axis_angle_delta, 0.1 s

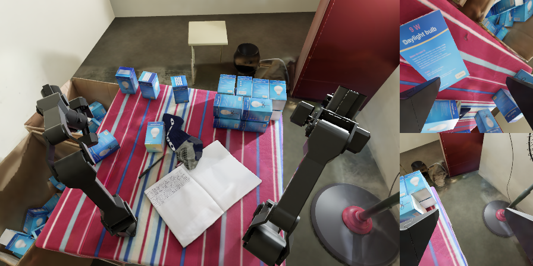R 225 -393 293, 62 -45 -64, -59 -81 -1, 86. L 339 391 122, 40 -12 -91, 87 37 33, 86. Camera -195 -42 857, 57 3 -82, 1 -100 -3

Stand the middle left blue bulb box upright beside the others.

right rotation: 0.16 -0.97 0.16 0.1
left position: -2.9 0.3 -1.2; rotation: -0.57 0.46 0.68 18.3
